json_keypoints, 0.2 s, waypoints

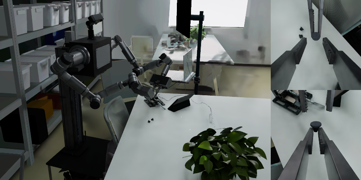R 417 68 121, 21 60 -77, 94 -34 -1, 9. L 432 105 144, -23 -67 -71, -94 34 -1, 30. Camera 940 -1679 870, -32 88 -34, 94 34 0
{"right": {"points": [391.3, -4.5, 213.1, 402.9, 72.8, 120.9, 430.3, 62.8, 120.5]}, "left": {"points": [459.8, 184.6, 228.8, 408.3, 113.2, 143.5, 455.5, 96.3, 144.0]}}

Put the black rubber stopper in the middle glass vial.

{"right": {"points": [391.4, -4.4, 213.1, 407.1, 71.3, 120.8, 425.9, 64.4, 120.5]}, "left": {"points": [458.7, 182.7, 227.2, 407.1, 111.5, 141.8, 454.5, 94.5, 142.1]}}
